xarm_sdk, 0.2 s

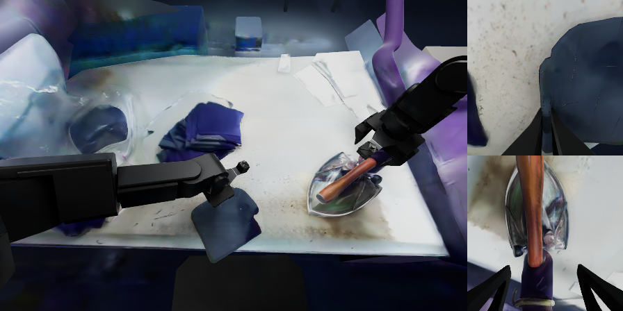R 485 -317 191, 1 0 -100, 84 55 1, 74. L 424 76 42, 0 0 -100, -84 -55 0, 8. Base. Camera 218 25 636, 50 0 -87, 0 -100 0
right.set_servo_cartesian([485.3, -317.5, 190.6, 179.4, 0.1, 123.1])
right.set_gripper_position(628)
left.set_servo_cartesian([423.9, 76.2, 41.7, -179.8, -0.1, -56.8])
left.set_gripper_position(70)
base.move(0.0, 0.0, 0.0)

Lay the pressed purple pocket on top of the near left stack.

right.set_servo_cartesian([485.4, -317.4, 190.4, 179.4, 0.1, 123.1])
right.set_gripper_position(638)
left.set_servo_cartesian([423.9, 76.2, 41.9, -179.8, -0.2, -56.7])
left.set_gripper_position(0)
